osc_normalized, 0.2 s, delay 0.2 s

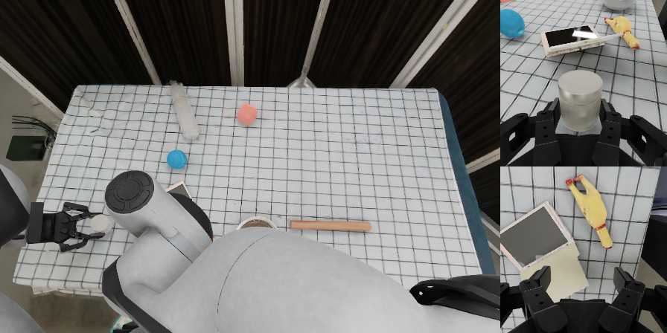R 300 218 134, -3 15 -99, -100 -5 2, 74. L 319 430 48, 20 -78 -60, -97 -24 -2, 45. Camera 204 -8 830, 38 2 -92, 6 -100 1

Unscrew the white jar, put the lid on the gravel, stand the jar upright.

[0.033, 0.172, 0.010, 0.029, 0.028, -0.143, -0.75, 0.000, 0.000, 0.000, 0.000, 0.000, 0.000, 0.89]
